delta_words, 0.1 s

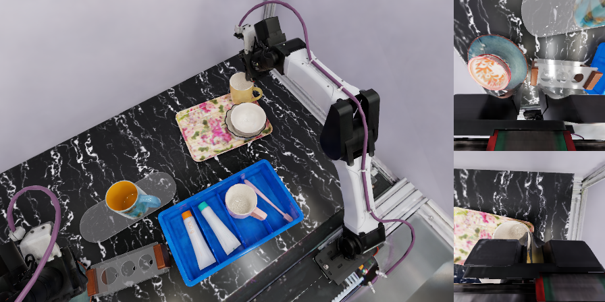R 75 650 584, -39 75 54, 81 0 59, 7. L -346 629 -35, -17 94 29, 91 4 41, 37. Camera 757, 0 91 42, 100 0 0

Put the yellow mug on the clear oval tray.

R left 2 up 35 away 4 tipaway 3 ccw 1 tipleft 2 close 7 L right 7 up 6 away 6 cw 3 tipright 2 close 1
